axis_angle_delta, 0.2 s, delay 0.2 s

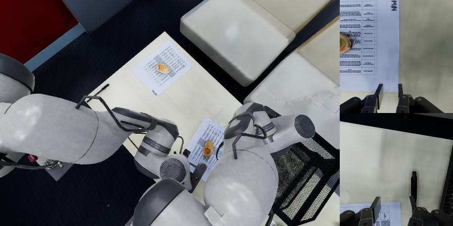R 623 -362 45, -1 0 -100, 11 -99 0, 50. L 312 -212 44, 5 -14 -99, -99 -15 -3, 28. Camera 340 -113 852, 14 12 -98, 67 -75 0

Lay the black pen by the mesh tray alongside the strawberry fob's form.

right position: 0.0 0.0 0.0; rotation: 0.12 -0.99 0.08 0.1
left position: -0.4 -0.5 -1.0; rotation: -0.81 -0.56 -0.17 0.8; gripper: 2.8
